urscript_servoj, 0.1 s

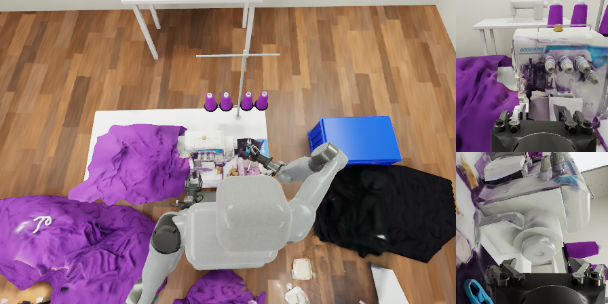R joints 16 48 -128 91 1 1 66, 461 -94 116, 62 76 -16, 25 0 97, 88. L joints 115 -67 -19 -131 -10 9 -21, 298 183 148, 90 -5 -43, -5 -100 0, 49. Camera 11 18 1403, 31 -2 -95, -3 -100 1
servoj([0.2727, 0.8434, -2.2340, 1.5796, 0.0176, 0.0165, 1.1481]) # right
rq_move(4) # right
servoj([2.0097, -1.1649, -0.3257, -2.2859, -0.1752, 0.1498, -0.3735]) # left
rq_move(115) # left

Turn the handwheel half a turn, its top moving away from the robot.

servoj([0.2630, 0.8602, -2.2240, 1.5683, 0.0299, 0.0159, 1.1438]) # right
rq_move(0) # right
rq_move(113) # left
